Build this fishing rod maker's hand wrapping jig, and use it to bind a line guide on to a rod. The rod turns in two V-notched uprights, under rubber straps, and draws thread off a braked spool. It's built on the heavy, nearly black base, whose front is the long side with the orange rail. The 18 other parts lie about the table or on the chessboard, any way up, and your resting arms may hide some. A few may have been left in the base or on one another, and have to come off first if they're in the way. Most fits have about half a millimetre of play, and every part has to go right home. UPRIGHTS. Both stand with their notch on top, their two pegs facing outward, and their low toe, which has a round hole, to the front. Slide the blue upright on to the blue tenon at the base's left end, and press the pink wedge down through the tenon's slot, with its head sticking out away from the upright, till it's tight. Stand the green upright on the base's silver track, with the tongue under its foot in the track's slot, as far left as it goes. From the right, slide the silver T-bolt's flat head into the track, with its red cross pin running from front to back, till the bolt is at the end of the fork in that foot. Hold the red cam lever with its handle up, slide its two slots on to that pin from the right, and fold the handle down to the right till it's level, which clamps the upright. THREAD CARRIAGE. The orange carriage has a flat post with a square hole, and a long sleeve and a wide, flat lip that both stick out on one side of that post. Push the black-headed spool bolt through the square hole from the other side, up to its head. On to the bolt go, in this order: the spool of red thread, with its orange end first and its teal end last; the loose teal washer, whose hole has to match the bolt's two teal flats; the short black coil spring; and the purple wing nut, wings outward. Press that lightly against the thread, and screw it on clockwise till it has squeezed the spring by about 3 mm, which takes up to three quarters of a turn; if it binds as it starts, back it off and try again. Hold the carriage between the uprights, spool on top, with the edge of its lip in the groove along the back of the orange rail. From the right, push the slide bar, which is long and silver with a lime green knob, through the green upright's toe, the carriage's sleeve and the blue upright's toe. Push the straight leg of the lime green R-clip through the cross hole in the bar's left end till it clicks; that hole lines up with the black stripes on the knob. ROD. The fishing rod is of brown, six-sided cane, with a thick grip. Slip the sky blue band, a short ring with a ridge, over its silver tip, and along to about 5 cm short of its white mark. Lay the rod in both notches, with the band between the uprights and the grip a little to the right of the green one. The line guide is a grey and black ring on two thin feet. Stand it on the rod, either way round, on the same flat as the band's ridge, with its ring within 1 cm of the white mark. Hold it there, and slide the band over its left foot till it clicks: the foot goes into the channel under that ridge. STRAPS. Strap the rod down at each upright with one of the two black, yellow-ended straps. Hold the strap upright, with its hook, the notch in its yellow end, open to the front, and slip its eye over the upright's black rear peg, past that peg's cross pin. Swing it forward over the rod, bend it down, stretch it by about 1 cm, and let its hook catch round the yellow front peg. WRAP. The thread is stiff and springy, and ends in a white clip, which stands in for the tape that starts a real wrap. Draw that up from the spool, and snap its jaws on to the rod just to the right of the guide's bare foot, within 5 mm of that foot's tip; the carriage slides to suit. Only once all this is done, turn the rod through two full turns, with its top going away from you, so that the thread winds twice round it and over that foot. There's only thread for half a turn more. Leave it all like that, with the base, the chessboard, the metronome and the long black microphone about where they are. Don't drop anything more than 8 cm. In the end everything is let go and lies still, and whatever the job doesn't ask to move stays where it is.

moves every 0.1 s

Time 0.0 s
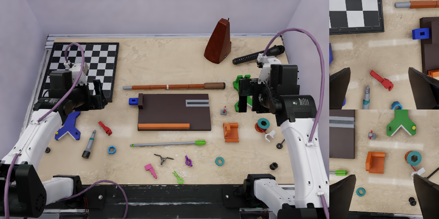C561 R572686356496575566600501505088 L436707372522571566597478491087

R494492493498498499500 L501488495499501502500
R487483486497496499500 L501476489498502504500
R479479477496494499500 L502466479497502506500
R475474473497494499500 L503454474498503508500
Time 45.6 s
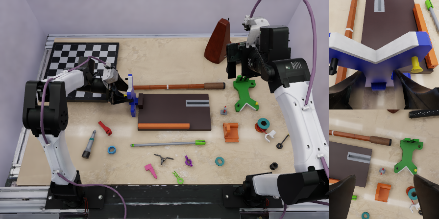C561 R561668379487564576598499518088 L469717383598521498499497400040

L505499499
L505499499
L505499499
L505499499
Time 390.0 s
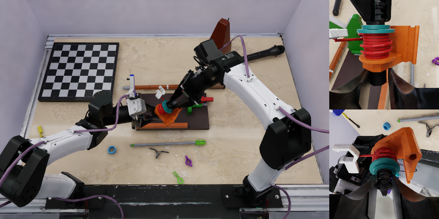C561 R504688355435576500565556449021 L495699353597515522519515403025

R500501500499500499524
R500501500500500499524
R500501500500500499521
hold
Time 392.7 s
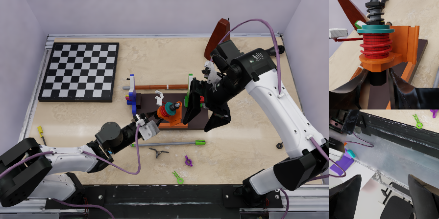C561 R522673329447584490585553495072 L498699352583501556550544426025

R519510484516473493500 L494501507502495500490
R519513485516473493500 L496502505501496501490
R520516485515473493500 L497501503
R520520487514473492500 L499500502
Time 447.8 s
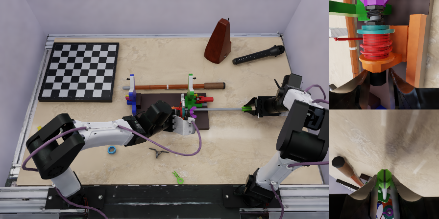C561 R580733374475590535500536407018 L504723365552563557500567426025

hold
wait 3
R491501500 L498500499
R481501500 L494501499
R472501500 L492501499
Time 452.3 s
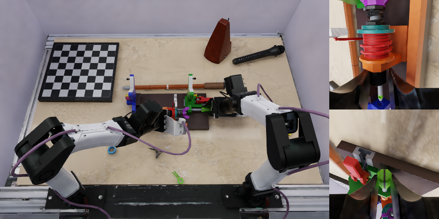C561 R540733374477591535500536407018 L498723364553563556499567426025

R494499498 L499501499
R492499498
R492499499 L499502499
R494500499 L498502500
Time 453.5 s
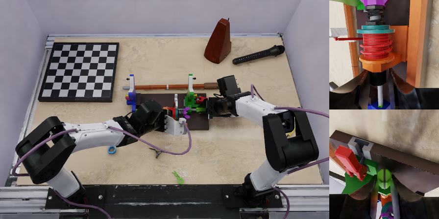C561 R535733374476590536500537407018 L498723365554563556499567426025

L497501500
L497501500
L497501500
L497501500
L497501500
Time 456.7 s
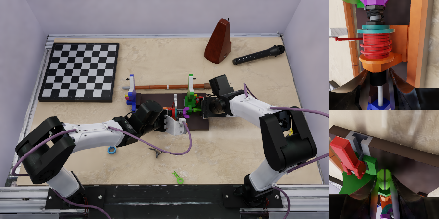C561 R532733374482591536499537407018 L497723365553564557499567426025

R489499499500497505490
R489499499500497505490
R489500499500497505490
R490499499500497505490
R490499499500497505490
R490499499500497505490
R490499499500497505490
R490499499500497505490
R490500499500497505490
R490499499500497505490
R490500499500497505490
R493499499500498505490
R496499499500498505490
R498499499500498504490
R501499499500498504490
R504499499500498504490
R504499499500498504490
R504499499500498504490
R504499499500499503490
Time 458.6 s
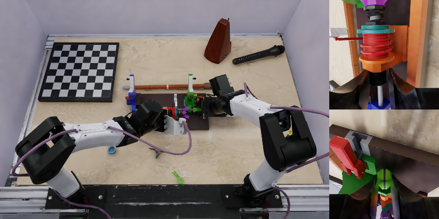C561 R532733374481591536499536407018 L497723365553564557499567426025

R504499499500499503490
R504499499
R504499499
R504499499
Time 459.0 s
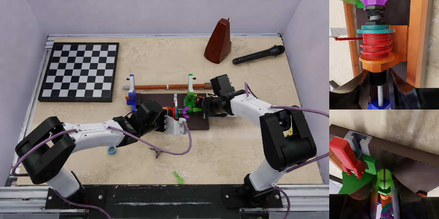C561 R532733374479591535499536407018 L498723365553564556499567426025

R503499499
R502499499
R502499499
R503499499
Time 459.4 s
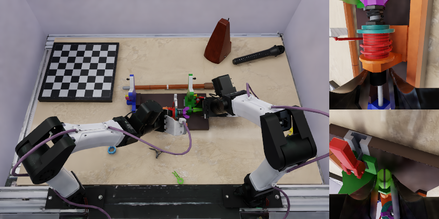C561 R532733374476591535500536407018 L498723365553564556499567426025

R503500499
R503500499
R503500499
R503500499
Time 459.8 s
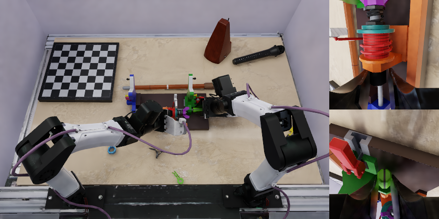C561 R532733374476590535500536407018 L498723365553564556499567426025

R503500499
R503500499
R500499500
R498499500
R496499499
R495499499
R494500499
R492500499
R491500500
R489500501
R490500500
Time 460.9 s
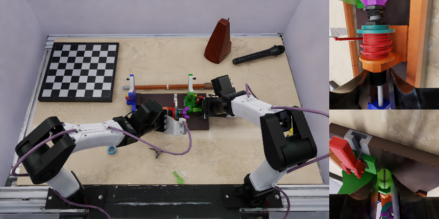C561 R531733374477591536499537407018 L498723365553564556499567426025

R490499499
R491500499
R491500499
R491499499
R491500499
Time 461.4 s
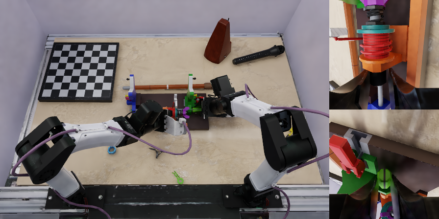C561 R531733374478591536499537407018 L498723365553564556499567426025

R492500499
R492499499
R494499499
R495500499
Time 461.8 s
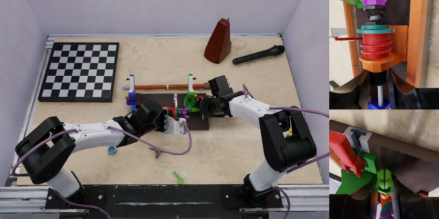C561 R530733374479591537499538407018 L498723365553564556499567426025

R496500499
R496499499
R496499499
R496499500
R496500499
R496500499
R496500499
R496499499
R496500499
R496500499
R496500500 L500500500500500500524
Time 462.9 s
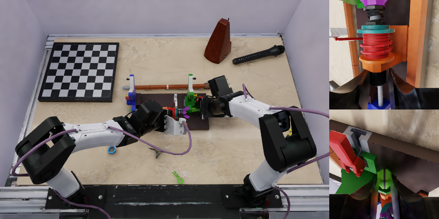C561 R530733374480591537499538407018 L498723365553564556499567426026

R496500500 L500500500500500500524
R496500500 L500500500500500500520
R497500500 L501498501
R497500500 L501498501
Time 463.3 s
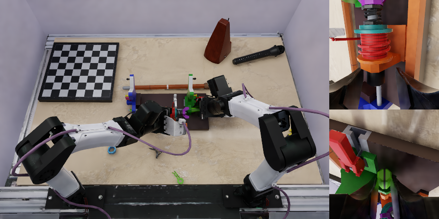C561 R530733374480591536499537407018 L497723364552564556499567425048

R497500500 L501498501
R497500500 L501498501
R497500500 L499494497
R497500500 L496491493
R497500500 L490486488
R497500500 L486480484
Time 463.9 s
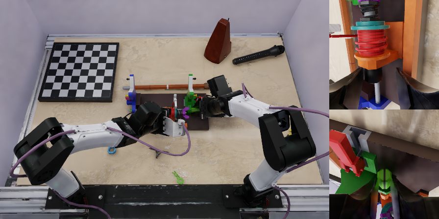C561 R530733374480591536499537407018 L496724363552565556498566425048

R498499500 L485475482
R498499500 L486475483
R498500500 L488482481496493499500
R498500500 L489489479491486500500
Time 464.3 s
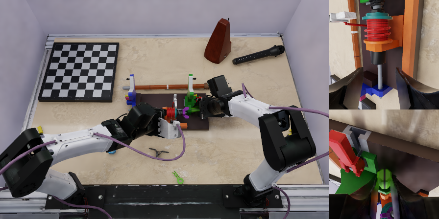C561 R530733374480591536499537407018 L493717358553564556500565424048

R498499500 L493495476487480500500
R498500500 L498492478486476499500
R498499500 L502489480486474497500
R498500500 L503494479485473498500
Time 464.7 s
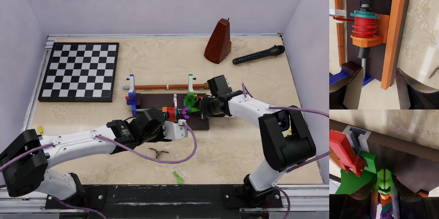C561 R530733374480591536499537407018 L494715351545571555512556418048

R498499500 L502501476484472499500
R498499500 L503504473484472500500
R498500500 L505503472485472500500
R498500500 L506502472486472500500
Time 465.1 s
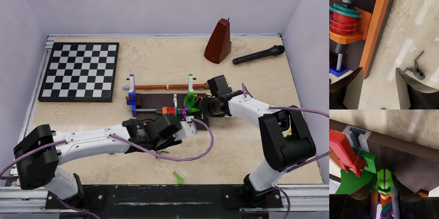C561 R530733374480591536499537407018 L498717343533580551531542415048

R498500500 L507501471486472500500
R498500500 L507501470485472500500
R498500500 L506500469485472500500
R498500500 L506499468485472500500
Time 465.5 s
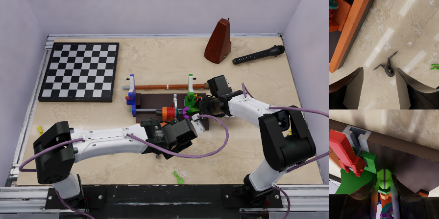C561 R530733374480591536499537407018 L504719333520587544554528421048

R498500500 L506499466485473500500
R498499500 L507498465484473501500
R498500500 L508498464484474501500
R498500500 L507498464484474501500
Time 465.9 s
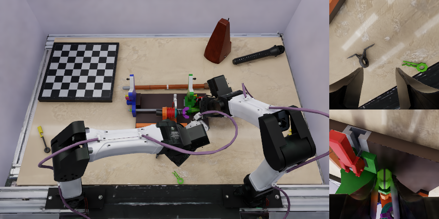C561 R530733374480591536499537407018 L508719326513592536570517431048

R498499500 L505498463483474501500
R498499500 L505498463483475501500
R498499500 L505498465483475501500
R498500500 L505499468484476501500
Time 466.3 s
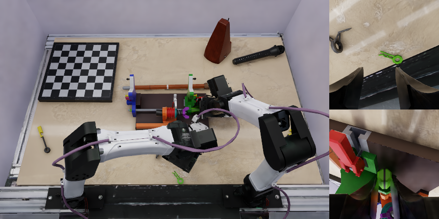C561 R530733374480591536499537407018 L513721316507597522586506450048

R498500500 L501498474488482502500
R498500500 L501499478488483502500
R498499500 L501498481489484502500
R498499500 L502499483489484501500
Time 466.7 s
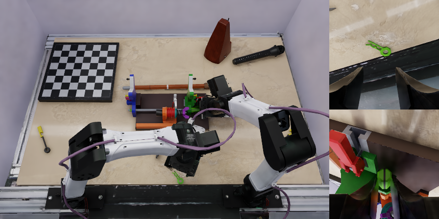C561 R530733374480591536499537407018 L514722311504599512594501465048

R498500500 L500498488492489501500
R498500500 L499498491493490502500
R498500500 L498500492493491502500
R498500500 L498503492493490502500
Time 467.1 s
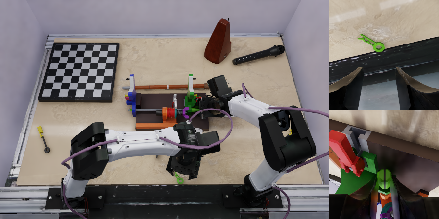C561 R530733374480591536499537407018 L516723308504600506597498474048

R498500500 L497504493492490502500
R498500500 L497504495493490502500
R498499500 L495503498495493503500
R498500500 L494503500497495503500
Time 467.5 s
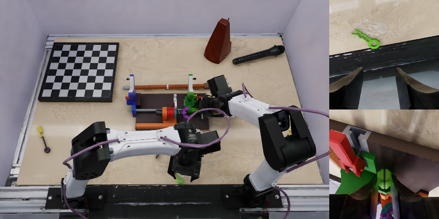C561 R530733374480591536499537407018 L517724306505600501598496481048

R498500500 L493503501498497503500
R498499500 L492502501499498503500
R498499500 L492502501499499504500
R498500500 L492502501499499503500
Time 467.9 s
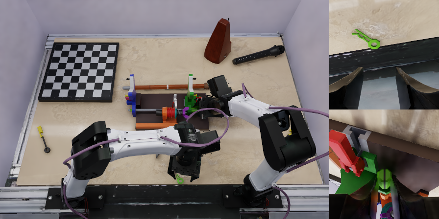C561 R530733374480591536499537407018 L516724306504600500598496483048

R498500500 L493501501499499503500
R498500500 L494501500
R498500500 L495500499
R498500500 L497500499
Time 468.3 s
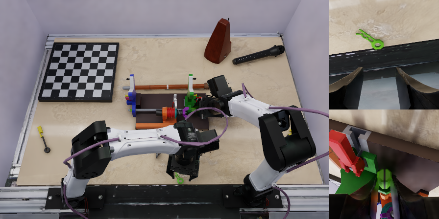C561 R530733374480591536499536407018 L515724307502600500599498484048

R498499500
R498500500
R498500500
R498499500
R498500500
R498500500 L501510499501501500500
R498499500 L502519499
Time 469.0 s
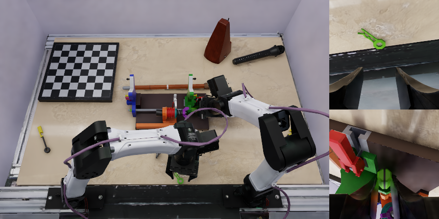C561 R530733374480591536499536407018 L514725306501600499599499484048

R498500500 L502520499
R498500500 L505521499
R498500500 L508518500502501497500
R498500500 L509516500503501496500
